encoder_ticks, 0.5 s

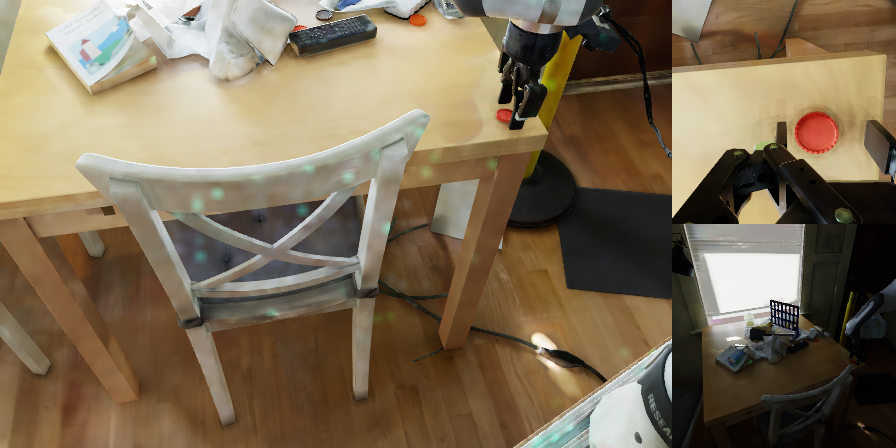R joints -3 34 -22 -123 26 153 -108, 493 -256 17, 0 0 -100, -89 45 0, 61. Camera 8 388 651, 53 -34 -77, -54 -84 0
2010,2431,1796,643,2343,3788,821,61

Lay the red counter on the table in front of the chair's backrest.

2004,2442,1801,655,2344,3788,819,60
